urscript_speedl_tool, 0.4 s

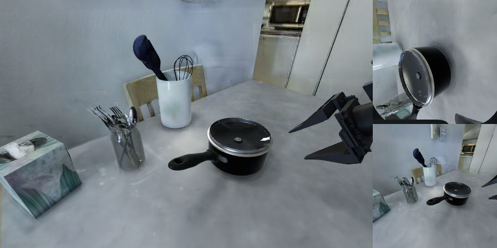R 237 237 302, -47 69 55, 48 72 -50, 60. Camera 373, -1 52 85, 100 2 0

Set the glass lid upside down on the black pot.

halt
